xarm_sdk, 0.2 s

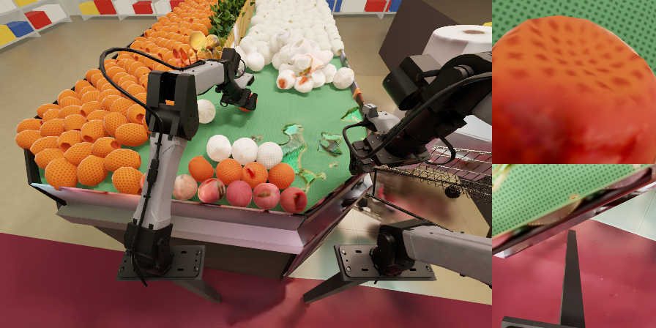R 169 -242 135, 19 4 -98, 19 -98 -1, 94. L 582 69 34, 47 -32 -82, -51 -86 4, 93. Camera -121 36 511, 63 4 -78, 1 -100 -4
right.set_servo_cartesian([169.1, -241.6, 135.0, -179.7, -11.3, 11.0])
right.set_gripper_position(847)
left.set_servo_cartesian([581.7, 69.2, 33.8, 177.0, -34.5, -28.7])
left.set_gripper_position(839)

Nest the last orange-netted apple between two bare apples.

right.set_servo_cartesian([169.1, -241.6, 135.0, -179.7, -11.4, 10.9])
right.set_gripper_position(850)
left.set_servo_cartesian([601.0, 58.5, 36.9, 178.5, -38.7, -29.2])
left.set_gripper_position(850)
